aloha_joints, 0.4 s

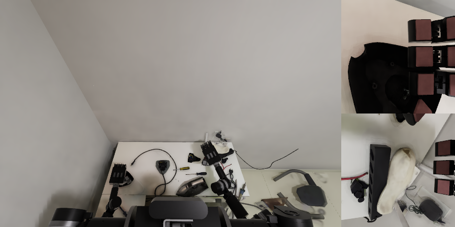R joints 118 -82 -123 -63 -141 14 137, 621 -274 147, 41 72 -57, 89 -45 7, 66, tips -27 91 162, -18 158 184, -23 181 160, -21 200 131. L joints 86 75 106 77 104 -17 67, 472 440 41, 50 -68 -53, -68 -69 25, 7, tips -15 -101 153, -28 -102 124, -34 -123 102, -37 -141 77. Camera -51 12 1410, 68 2 -73, 1 -100 -2
[1.503, 1.301, 1.845, 1.349, 1.821, -0.288, 1.174, 0.06, -0.015, -0.101, 0.153, -0.028, -0.102, 0.124, -0.034, -0.123, 0.102, -0.037, -0.141, 0.077, 2.054, -1.432, -2.142, -1.098, -2.469, 0.247, 2.396, 0.56, -0.027, 0.091, 0.162, -0.018, 0.158, 0.184, -0.023, 0.181, 0.160, -0.021, 0.200, 0.131]

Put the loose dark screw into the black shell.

[1.517, 1.371, 1.757, 1.352, 1.859, -0.208, 1.312, 0.05, -0.015, -0.101, 0.153, -0.028, -0.102, 0.124, -0.035, -0.123, 0.102, -0.037, -0.141, 0.077, 2.054, -1.432, -2.142, -1.098, -2.469, 0.247, 2.396, 0.56, -0.027, 0.091, 0.162, -0.018, 0.158, 0.184, -0.022, 0.182, 0.160, -0.020, 0.201, 0.132]
